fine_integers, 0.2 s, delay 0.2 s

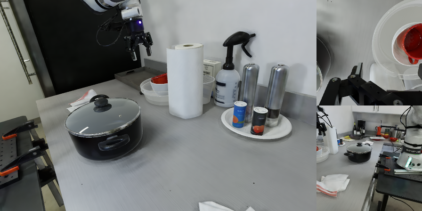R 696 58 224, 4 -17 -98, 98 19 0, 88. Camera 262 -668 396, 50 74 -44, 80 -59 -9
69579,5770,22446,19126,23057,-1671,8758

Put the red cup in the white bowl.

69757,5797,22357,19126,23077,-1708,8727
